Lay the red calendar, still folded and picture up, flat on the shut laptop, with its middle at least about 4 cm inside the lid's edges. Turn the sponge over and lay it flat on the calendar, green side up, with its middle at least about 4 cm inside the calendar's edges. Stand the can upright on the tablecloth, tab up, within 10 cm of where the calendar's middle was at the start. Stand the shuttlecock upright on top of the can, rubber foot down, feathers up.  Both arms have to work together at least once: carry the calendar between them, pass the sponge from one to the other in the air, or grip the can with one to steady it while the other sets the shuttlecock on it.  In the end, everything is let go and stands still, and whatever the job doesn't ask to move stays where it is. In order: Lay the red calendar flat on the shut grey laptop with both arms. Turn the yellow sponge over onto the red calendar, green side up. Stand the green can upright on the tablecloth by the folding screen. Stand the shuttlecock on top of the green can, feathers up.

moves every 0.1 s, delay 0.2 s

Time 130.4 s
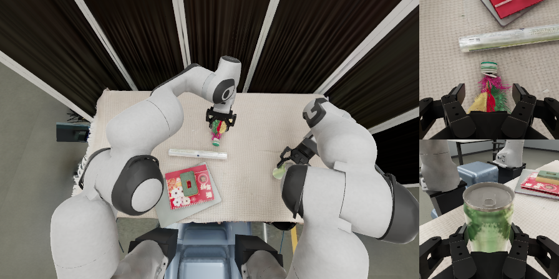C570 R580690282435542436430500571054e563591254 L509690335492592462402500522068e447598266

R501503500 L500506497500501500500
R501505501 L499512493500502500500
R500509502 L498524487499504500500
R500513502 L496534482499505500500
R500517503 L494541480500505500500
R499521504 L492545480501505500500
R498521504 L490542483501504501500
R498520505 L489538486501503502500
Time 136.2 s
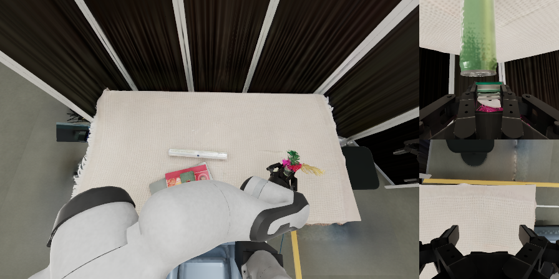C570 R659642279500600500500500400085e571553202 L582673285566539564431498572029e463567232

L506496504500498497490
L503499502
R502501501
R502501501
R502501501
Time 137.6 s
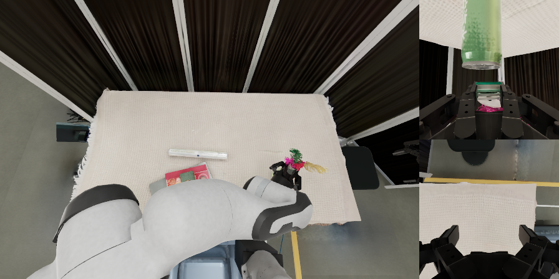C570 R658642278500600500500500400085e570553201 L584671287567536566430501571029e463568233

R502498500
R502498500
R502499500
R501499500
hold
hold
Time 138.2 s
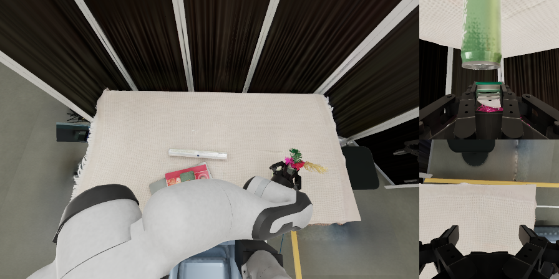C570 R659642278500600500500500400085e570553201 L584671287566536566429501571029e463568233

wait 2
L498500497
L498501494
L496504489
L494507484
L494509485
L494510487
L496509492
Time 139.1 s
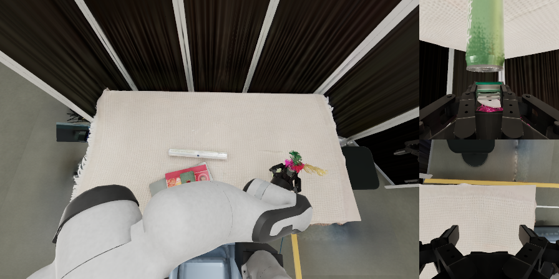C570 R659642278500600500500500400085e570553201 L584672284566536565430501571029e463568233

L497507495
L499505497
L501503498
L501502498
L502502498
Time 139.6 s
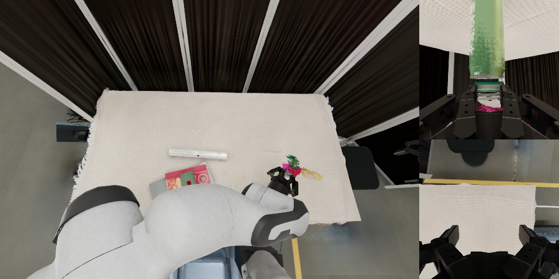C570 R659642278500600500500500400085e570553201 L582674282566537566429500571029e463568233

L502502498
L502502498
L501503498
L501503499
L500503501
L500502502
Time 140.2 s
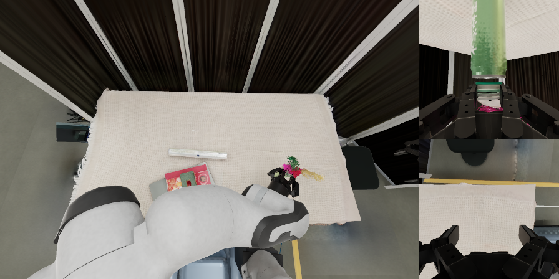C570 R659642278500600500500500400085e570553201 L583674281566536566429500571029e464568232

L500502502
L501501502
hold
L502500500
L502500500
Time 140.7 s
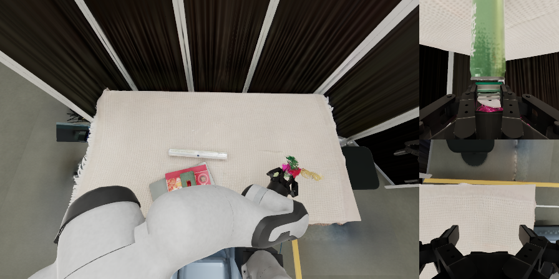C570 R659642278500600500500500400085e570553201 L582675281566536566429501570029e464568232

L502499500
L502499501
hold
L502501501
L502503502
L502503501
L501503501
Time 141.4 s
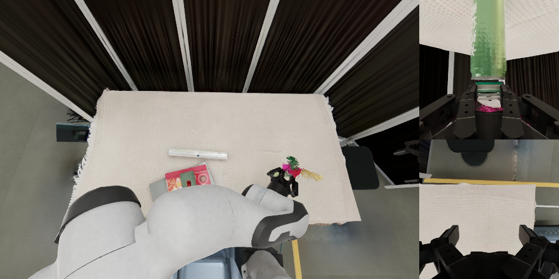C570 R659642278500600500500500400085e570553201 L582675281566536566429500571029e464568233

L501501501500500500540
L500501500500500500540
L500501500500500500540
L500501500500500500538
L497498497500500500528
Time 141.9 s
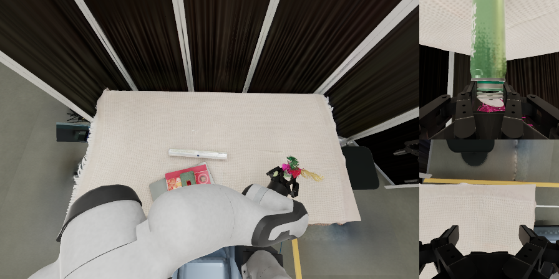C570 R659642278500600500500500400085e570553201 L583675282566536566429500571042e464568233

L493496493500500500519
L483490483500500500509
L473483473
L462473463
L453464457
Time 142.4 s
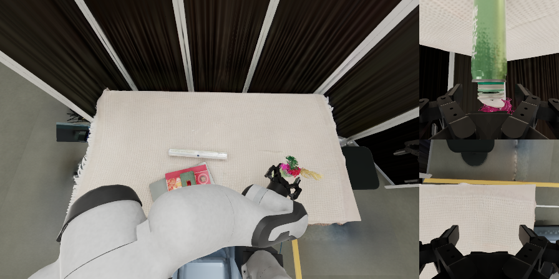C570 R659642278500600500500500400085e570553201 L582676280566536565430501571075e464567231

L447457457
L444454459
L449460468
L455467476501498502500
L465480486500497502500
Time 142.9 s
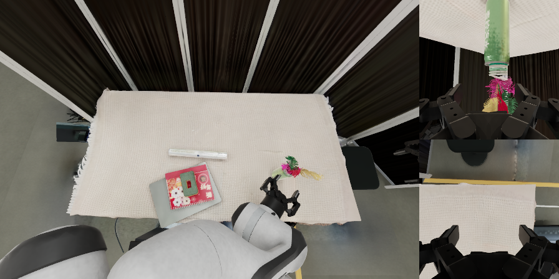C570 R659642278500600500500500400085e570553201 L573665267568535564431502572075e456558217

L473491493499497503500
L479499497499497503500
L483503499498498503500
L485504499498498503500
L486504498498498503500
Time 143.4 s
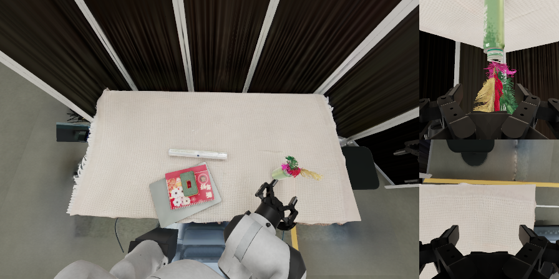C570 R659642278500600500500500400085e570553201 L567657262568533565431501572075e450552204

L488502498
L492499498
L496498498
L498498499
hold
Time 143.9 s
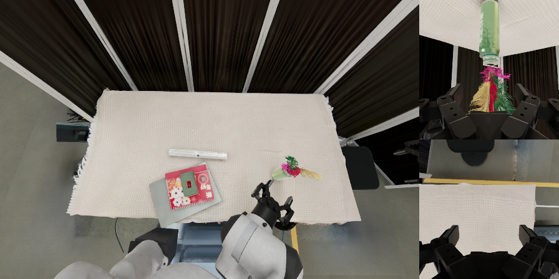C570 R659642278500600500500500400085e570553201 L563659262566536565429502571075e449552202

hold
L501501501
L502502501
L502502501
L502502501
L502502501
L502502501
L502502501
L502502501
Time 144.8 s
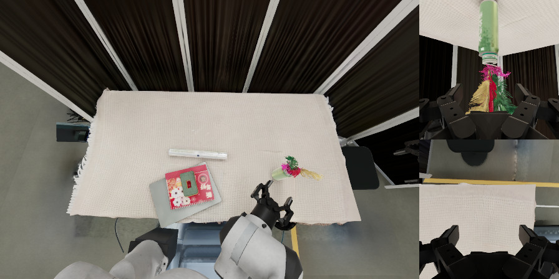C570 R659642278500600500500500400085e570553201 L563658262566536566429501571075e448552201

L502501501
L502501501
L502500501
L502499501
L502499501
hold
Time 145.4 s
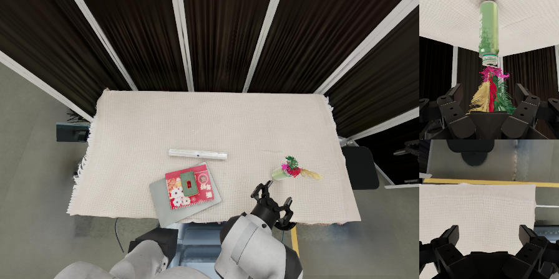C570 R659642278500600500500500400085e570553201 L563659262566536565430501571075e449552201

hold
hold
hold
hold
hold
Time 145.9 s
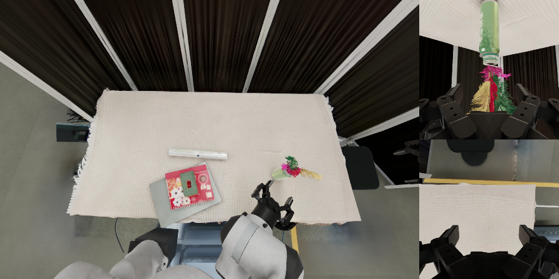C570 R659642278500600500500500400085e570553201 L563658262566536565430501571075e449552202

hold
hold
hold
hold
hold
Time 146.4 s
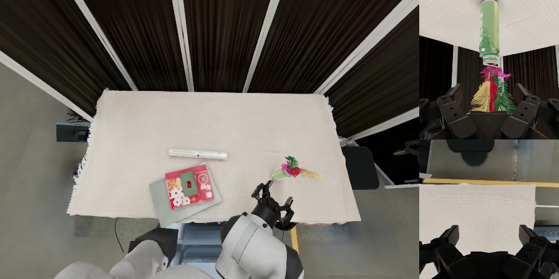C570 R659642278500600500500500400085e570553201 L563658262566536565430501571075e449552202

hold
hold
hold
hold
hold
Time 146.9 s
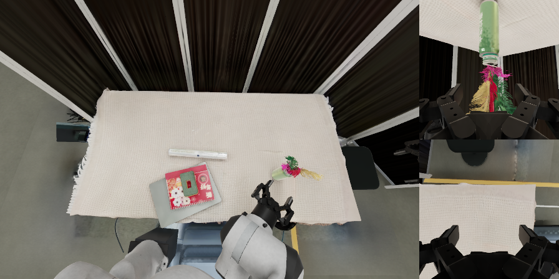C570 R659642278500600500500500400085e570553201 L563658262566536565429501571075e449552202

done
